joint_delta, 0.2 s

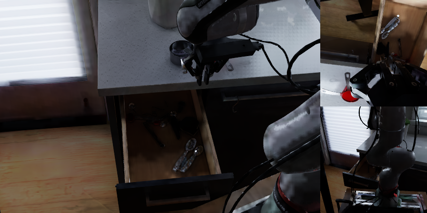R joints -6 -12 10 -153 7 140 6, 405 37 81, -3 4 -100, 14 99 4, 18. Camera -284 467 829, 63 -27 -73, -40 -92 0

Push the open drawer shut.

R521463528458513510555499
